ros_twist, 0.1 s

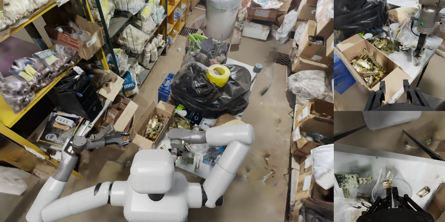R 269 -90 69, 1 0 -100, 17 99 0, 3. L 303 176 245, 36 -84 -40, -92 -39 0, 35. Camera -138 -31 1199, 55 0 -84, 2 -100 2

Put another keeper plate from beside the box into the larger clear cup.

right_twist: {linear: {x: 0.005, y: 0.000, z: 0.000}, angular: {x: 0.00, y: 0.00, z: 0.00}}
right_gripper: {position: 0.006}
left_twist: {linear: {x: 0.000, y: 0.000, z: 0.000}, angular: {x: 0.00, y: 0.00, z: 0.00}}
left_gripper: {position: 0.036}
